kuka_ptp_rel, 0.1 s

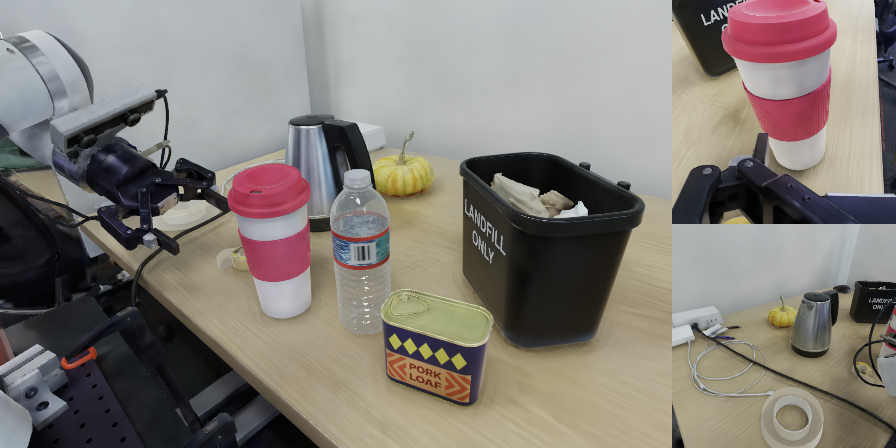R joints 15 12 33 -154 -60 102 -2, 301 49 113, 31 -86 -41, -95 -27 -17, 90. Camera 114 -413 341, 59 67 -45, 72 -69 -8

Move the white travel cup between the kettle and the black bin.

PTP_REL {A1 0.73, A2 1.94, A3 -0.13, A4 -0.20, A5 -2.19, A6 -1.58, A7 -0.66}
